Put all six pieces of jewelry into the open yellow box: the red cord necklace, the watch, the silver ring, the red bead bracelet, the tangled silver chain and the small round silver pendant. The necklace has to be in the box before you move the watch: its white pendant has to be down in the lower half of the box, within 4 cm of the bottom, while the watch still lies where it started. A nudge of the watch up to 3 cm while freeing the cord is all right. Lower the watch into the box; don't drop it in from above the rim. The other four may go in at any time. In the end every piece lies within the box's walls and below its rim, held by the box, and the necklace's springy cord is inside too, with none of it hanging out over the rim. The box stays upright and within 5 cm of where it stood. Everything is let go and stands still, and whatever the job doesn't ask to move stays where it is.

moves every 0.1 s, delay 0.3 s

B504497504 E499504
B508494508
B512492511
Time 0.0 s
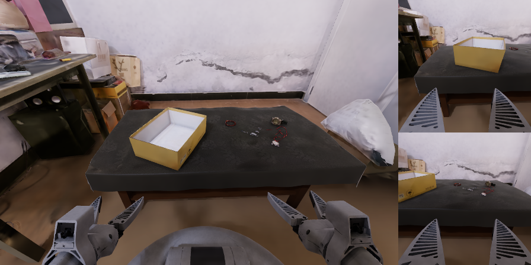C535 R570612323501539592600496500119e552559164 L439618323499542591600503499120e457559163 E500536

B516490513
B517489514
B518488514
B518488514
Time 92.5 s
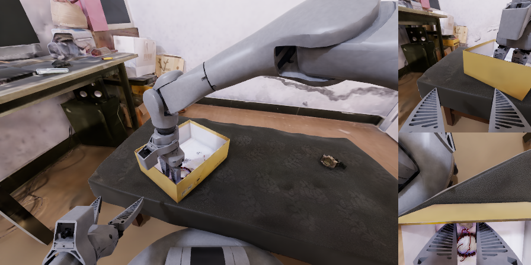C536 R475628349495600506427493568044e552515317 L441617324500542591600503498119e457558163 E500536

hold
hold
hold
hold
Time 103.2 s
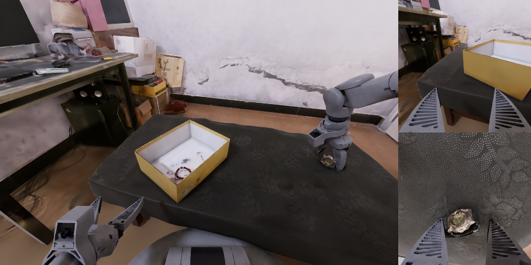C536 R649630377537593508484497599098e618517294 L441617324500542591600503498119e457558163 E500536

hold
hold
R501499501500501500495
R500499501500501500495
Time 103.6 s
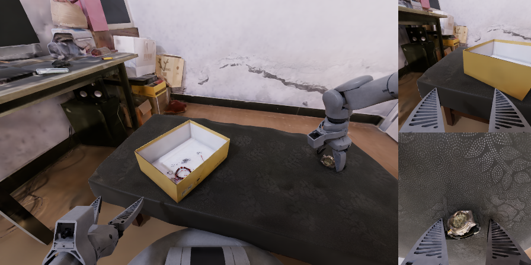C536 R649631377537593508484497599098e618518294 L441617324500542591600503498119e457558163 E500536

R500500500500500500491
R500500499500500500491
R500500500500500500491
R501499500500500500491
R501499500500500500491
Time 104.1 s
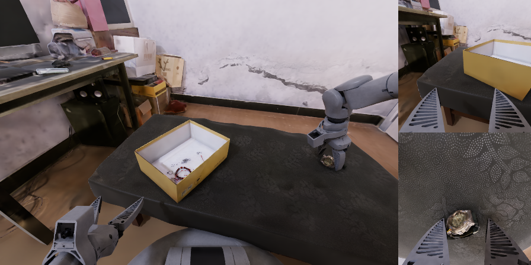C536 R648631378537593508485497599086e617518294 L441617324500542591600503498119e457558163 E500536

R501500500500500500491
R501500500500500500491
R500500500500500500491
R500500500500500500491
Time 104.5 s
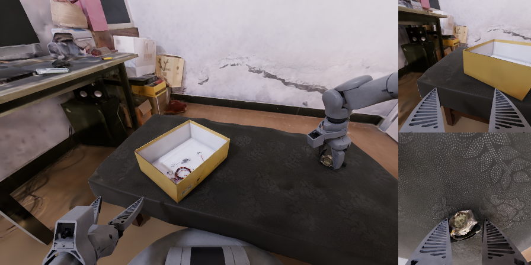C536 R649631378537593508485497599072e618518294 L441617324500542591600503498119e457558163 E500536

R500500500500500500491
R500500500500500500491
R500500500500500500495
R500500500500500500495
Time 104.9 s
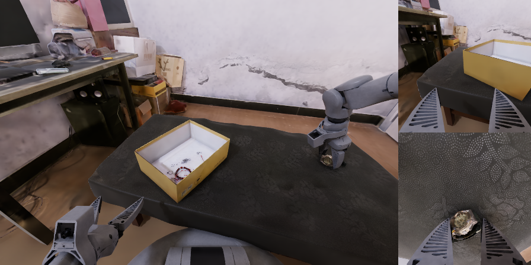C536 R649631378537593508485497599067e618518294 L441617324500542591600503498119e457558163 E500536

R500493500500500500495
R500485500500500500505
R500470500
R500459500
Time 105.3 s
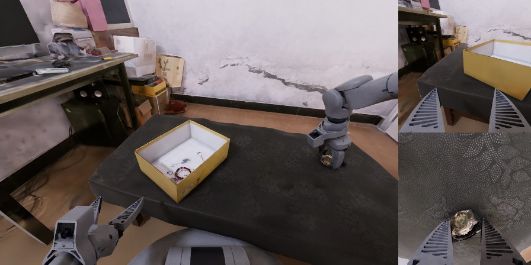C536 R649630378537593508485497599067e618517294 L441617324500542591600503498119e457558163 E500536

R501471503
R501489503
R501498500
R502498500
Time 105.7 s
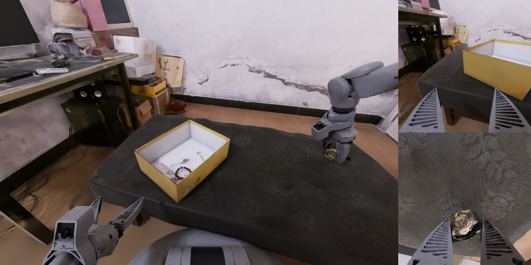C536 R648619378536593508485497599067e618512292 L441617324500542591600503498119e457558163 E500536

R502499500
R502499500
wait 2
R488496501501498501500
R476493502501496502500
R468490504502495503500
R466489504502495503500
R466488505502496503500
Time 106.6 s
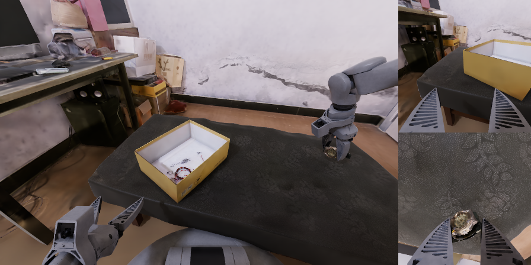C536 R644617378535593509482497598067e619510291 L441617324500542591600503498119e457558163 E500536

R466488505502496503500
R463488505502495504500
R463489505502495504500
R463489505503495504500
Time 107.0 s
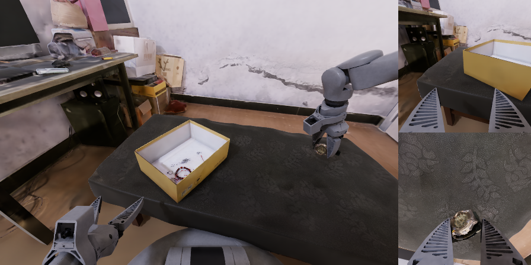C536 R631614379531594513476494597067e619506289 L441617324500542591600503498119e457558163 E500536

R462489504503495504500
R463489504502496504500
R463489505502496504500
R462488504502495504500
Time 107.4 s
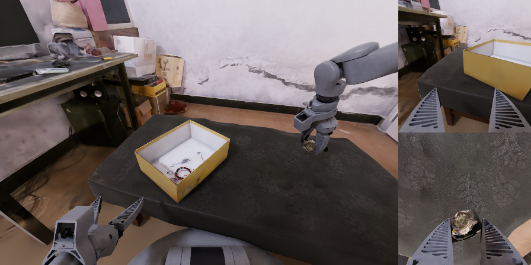C536 R617610380526595518469491594067e618503289 L441617324500542591600503498119e457558163 E500536

R464489504502495504500
R464489504502496504500
R462489504502496504500
R463489504502495504500
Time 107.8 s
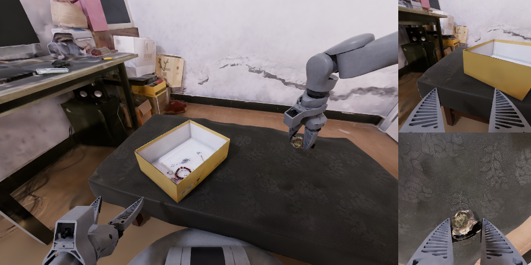C536 R603606381519596522463487592067e617500289 L441617324500542591600503498119e457558163 E500536

R464489503502495504500
R462489503501495504500
R463490503501495504500
R464492503501495504500
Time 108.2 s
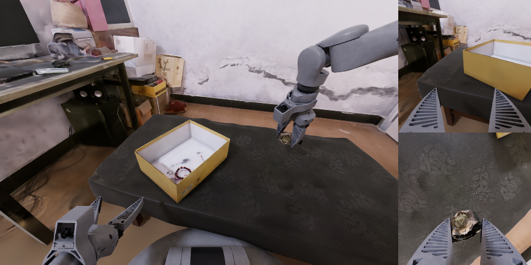C536 R590602382513596525458483589067e616498290 L441617324500542591600503498119e457558163 E500536

R462493502501495504500
R462493501501495503500
R462495500501495503500
R462495501501495503500
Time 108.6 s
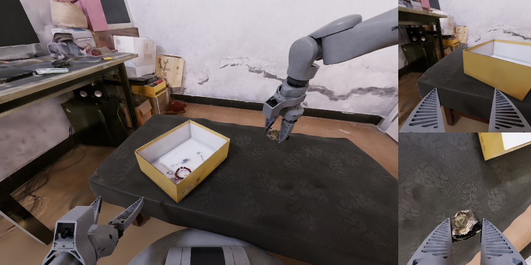C536 R576597384507596528453479585067e613496292 L441617324500542591600503498119e457558163 E500536

R464496501501495503500
R463497501500495502500
R461497501500495502500
R463498502500495502500
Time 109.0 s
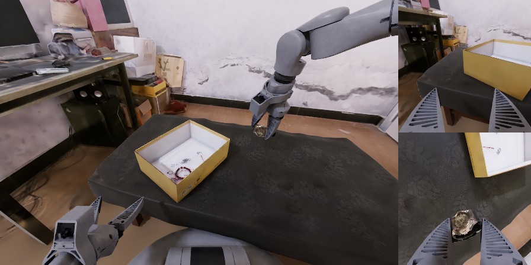C536 R562594385501595530447475581067e609495294 L441617324500542591600503498119e457558163 E500536

R463499502500496502500
R461499501500495502500
R463500501500495502500e487507513
R463501501500495501500e486508513
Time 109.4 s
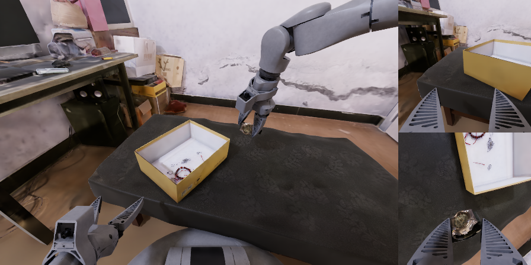C536 R548592386497595531442474577067e604494299 L441617324500542591600503498119e457558163 E500536

R464503502500496501500
R465502502500496501500
R464502502500496501500
R461502501500495501500
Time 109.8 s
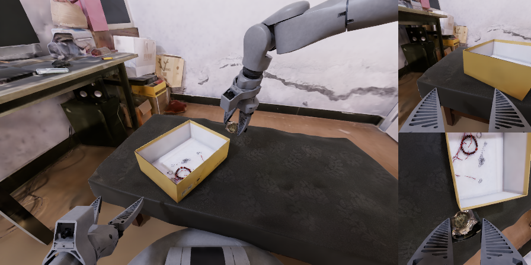C536 R533591387494595531437472572067e598495304 L441617324500542591600503498119e457558163 E500536

R462502500500495501500
R463509499500496499500
R462515500499496497500
R465516500499496497500
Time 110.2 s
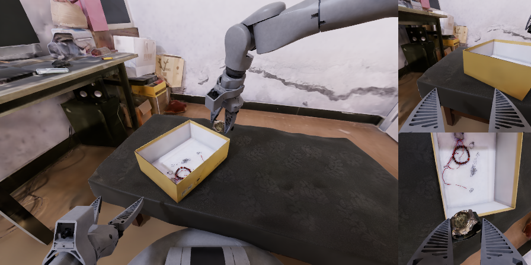C536 R520591389491594532433471568067e589497308 L441617324500542591600503498119e457558163 E500536

R475525498499498494500
R483534497499499492500
R487535498499500491500
R494538499499501490500
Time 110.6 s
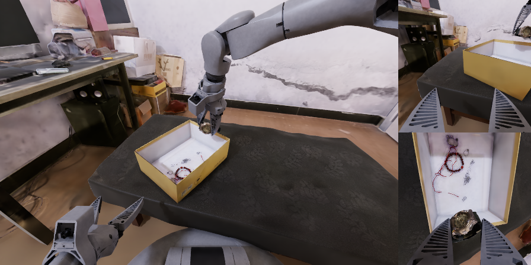C536 R508597390495595531428475565067e577500313 L441617324500542591600503498119e457558163 E500536

R497538499500501490500
R498536497500501491500
R497524497499501494500
R498520498499501495500
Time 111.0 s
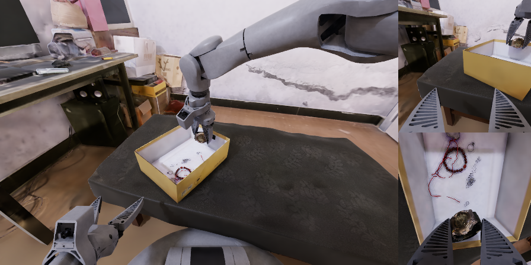C536 R505611390508595531426485566067e564507317 L441617324500542591600503498119e457558163 E500536

R499520499500501495500
R498520497500500496500
R499516498500500497500
R500513499499501497500
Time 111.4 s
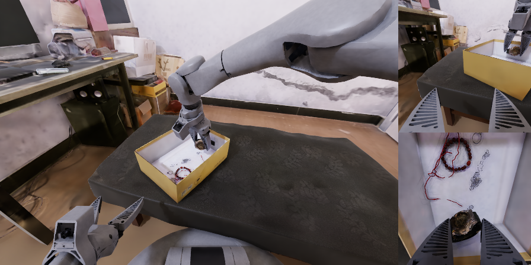C536 R505619390517594530426492567067e556514317 L441617324500542591600503498119e457558163 E500536

R499511499
R498510498500500498500e490505498
R499509498e491503498
R496507497499500499500
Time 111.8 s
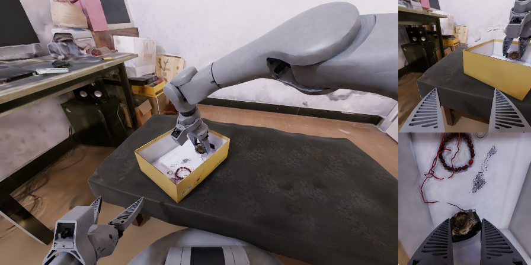C536 R505623390521593530426495567067e552518317 L441617324500542591600503498119e457558163 E500536

R497506498
R498509496499500499500
R499507497
R499504497499500499526
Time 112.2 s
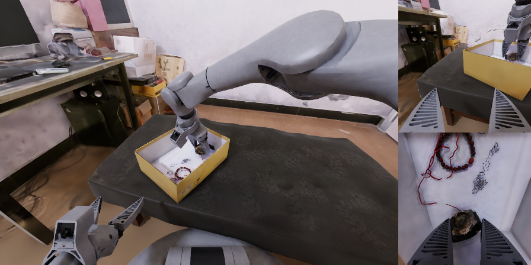C536 R505625390523592530426496567067e549520317 L441617324500542591600503498119e457558163 E500536

R499503498500501500526
R499503498500500500516
R499502498
R499502499
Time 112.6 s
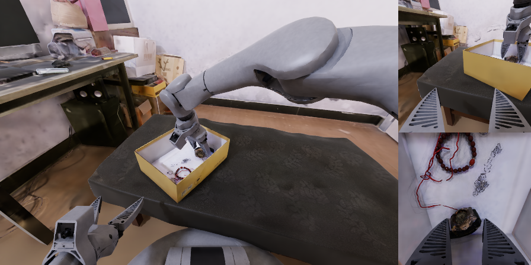C536 R505627390524592530426497567089e548521317 L441617324500542591600503498119e457558163 E500536

R500502499
hold
hold
hold
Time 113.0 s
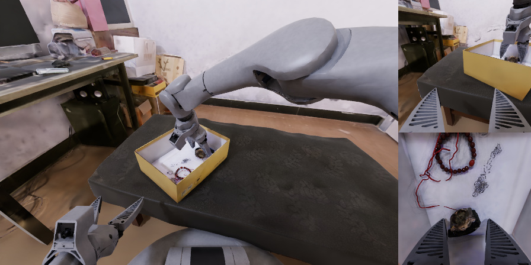C536 R505627390524592530426497567091e549520317 L441617324500542591600503498119e457558163 E500536

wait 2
R499488500501499504500
R499476500503499508500
R499457503506499513500
R500446504507498516500
R502440504507498517500
R502440504507499517500
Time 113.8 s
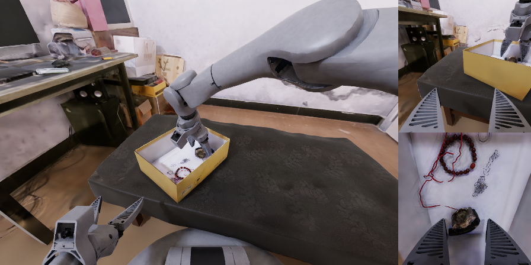C536 R504621388514593533425488565091e558512316 L441617324500542591600503498119e457558163 E500536

R501441503507499517500
R500441503507498517500e557486480
R500462502504499510500e536497488
R502485502502500504500
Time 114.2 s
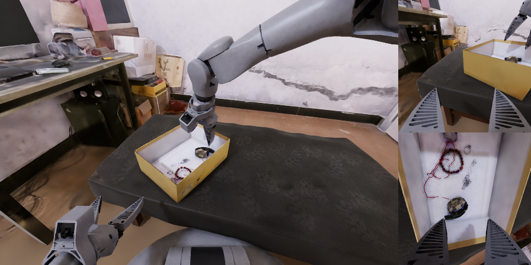C536 R504600389491590542428465560091e577498312 L441617324500542591600503498119e457558163 E500536

R500496501
R499496502
R499496502
R499496502
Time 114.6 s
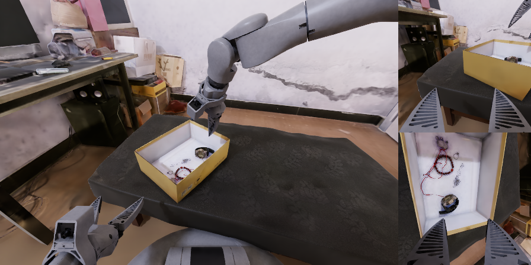C536 R504591389483588545431457558091e588496308 L441617324500542591600503498119e457558163 E500536

R499496502
R499497501
hold
hold
hold
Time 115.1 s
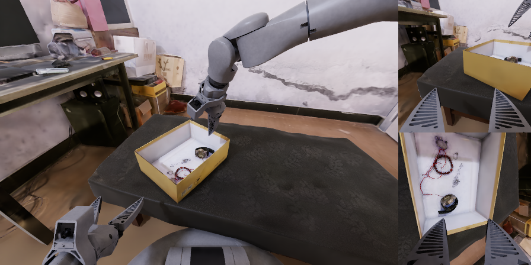C536 R504590389482587545431456557091e588496308 L441617324500542591600503498119e457558163 E500536

hold
hold
hold
hold
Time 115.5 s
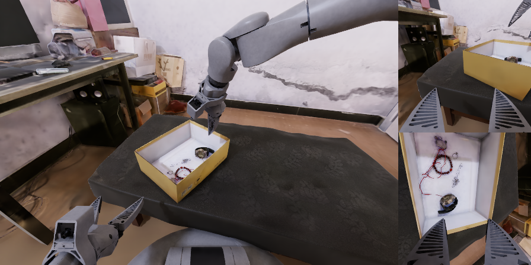C536 R504590389482587546431456557091e588496308 L441617324500542591600503498119e457558163 E500536

hold
hold
hold
hold
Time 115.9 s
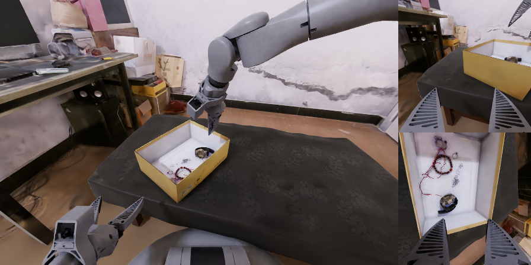C536 R504590389482587546431456557091e588496308 L441617324500542591600503498119e457558163 E500536

hold
hold
hold
hold
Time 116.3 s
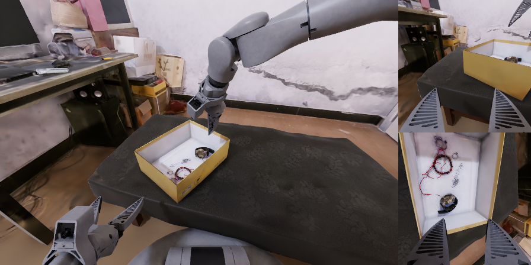C536 R504590389482587546431456557091e588496308 L441617324500542591600503498119e457558163 E500536

done
